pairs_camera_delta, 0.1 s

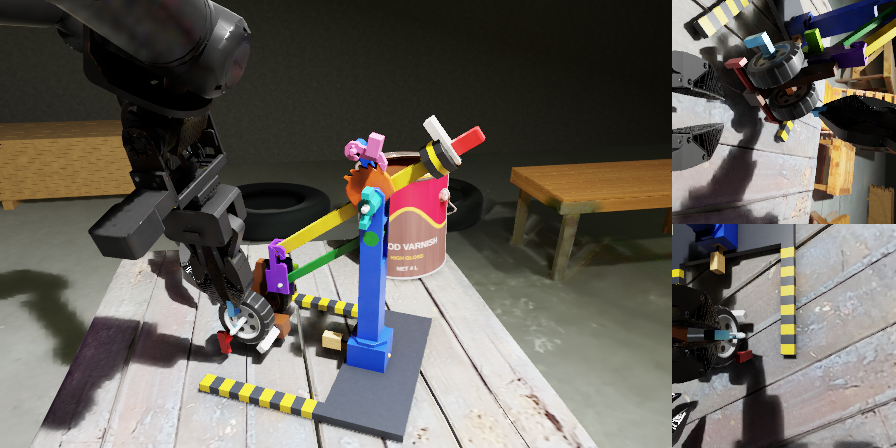R -135 98 642, 11 80 59, -95 -10 31, 10. L -198 95 793, 37 76 -54, -91 18 -37, 23. Camera 467, 0 -91 -41

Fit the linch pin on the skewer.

R: position x=+0 y=+2 z=+1 rotation rx=+0.0 ry=-0.4 rz=-0.2 grip=-10 | L: position x=+0 y=+0 z=+0 rotation rx=+0.0 ry=+0.0 rz=-0.1 grip=+1
